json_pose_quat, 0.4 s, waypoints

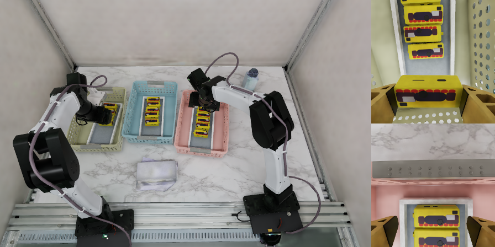R 439 -114 56, 39 -6 -92, -23 -97 -3, 77. L 382 329 102, 26 -5 -96, -25 -97 -2, 60. Camera -118 41 856, 50 -7 -86, -11 -99 1
{"right": {"position": [0.439, -0.114, 0.056], "rotation": [0.009, 0.973, -0.115, 0.201], "gripper": 0.077}, "left": {"position": [0.382, 0.329, 0.102], "rotation": [0.007, 0.983, -0.126, 0.134], "gripper": 0.060}}

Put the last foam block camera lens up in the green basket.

{"right": {"position": [0.441, -0.114, 0.056], "rotation": [0.008, 0.971, -0.118, 0.209]}, "left": {"position": [0.385, 0.340, 0.068], "rotation": [-0.001, 0.990, -0.104, 0.094], "gripper": 0.049}}
